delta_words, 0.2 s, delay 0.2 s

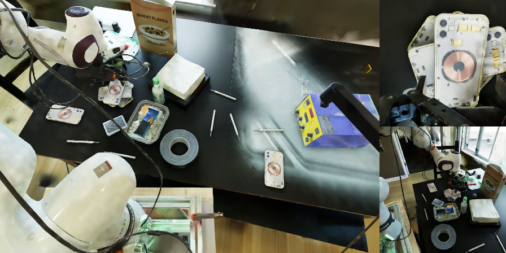R -317 738 571, 0 100 0, -100 0 9, 89. Camera 809, 3 90 44, 100 -4 0

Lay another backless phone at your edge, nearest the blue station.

R left 2 down 12 near 4 tipaway 0
